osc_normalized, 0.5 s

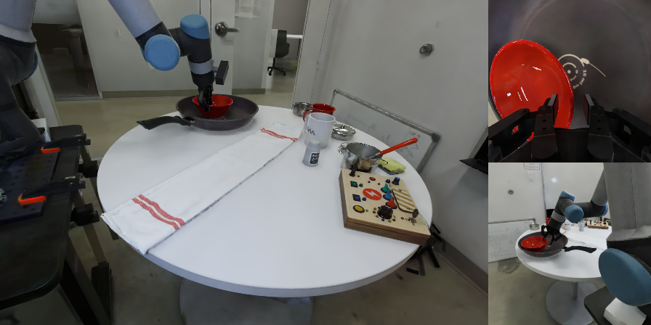R 534 217 69, 19 38 -91, -39 -82 -42, 32. Camera 368 -672 361, 29 81 -51, 95 -31 6

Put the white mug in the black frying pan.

[0.323, -0.302, 0.282, -0.121, 0.063, 0.001, 0.25]
